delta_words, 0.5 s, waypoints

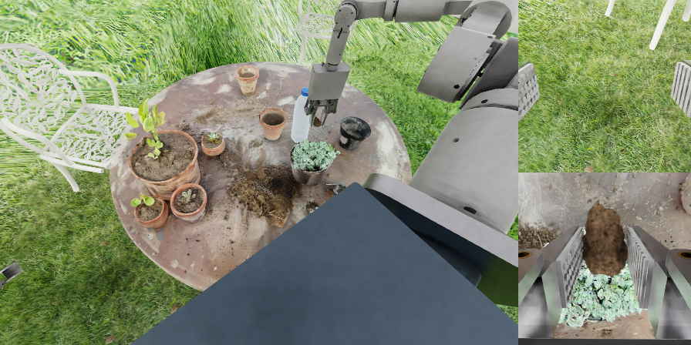R 204 582 623, 1 100 0, 99 -1 11, 29. L -719 736 161, -45 68 58, 80 1 60, 81. Base. Head -36 54. Camera 777, 1 82 57, 100 -1 0

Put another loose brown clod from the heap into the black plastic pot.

R right 168 down 43 away 82 tipaway 0 close 2 B500500500 E500500
